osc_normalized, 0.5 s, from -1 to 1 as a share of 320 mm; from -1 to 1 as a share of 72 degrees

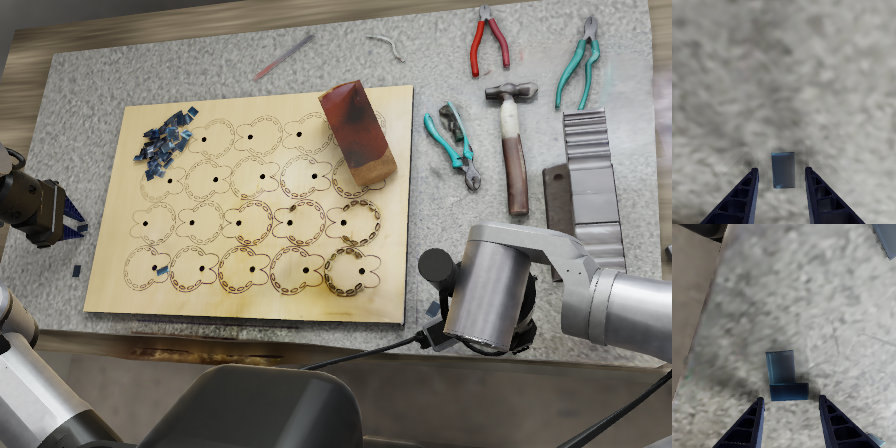R 267 -208 12, 0 0 -100, 88 47 0, 36. L 393 586 12, -3 12 -99, 98 20 0, 31. Camera 143 -203 870, 28 29 -92, 8 -96 -27

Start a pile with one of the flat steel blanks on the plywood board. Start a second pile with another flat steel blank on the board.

[-0.010, 0.010, 0.011, 0.000, -0.001, 0.001, 0.29, -0.003, 0.000, 0.003, 0.000, 0.000, 0.000, 0.41]
